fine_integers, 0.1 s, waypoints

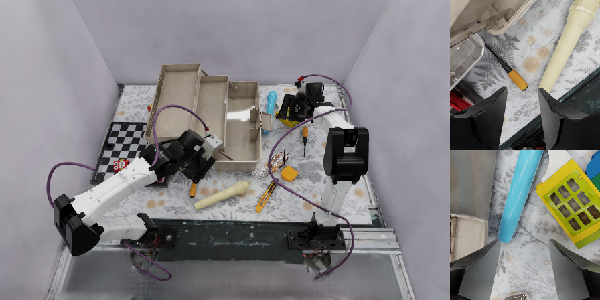R 493 -230 93, 62 38 -68, 15 -91 -38, 60. L 193 111 165, 40 -36 -84, -71 -70 -4, 41. Camera -190 -3 947, 52 3 -86, 1 -100 -2
49297,-22980,9317,-25521,-137,-9517,5988,19256,11134,16513,26204,-11203,7913,4059

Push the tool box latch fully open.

50268,-20876,9635,-25644,2424,-8571,5126,16624,9061,12912,24420,-13106,7687,4648
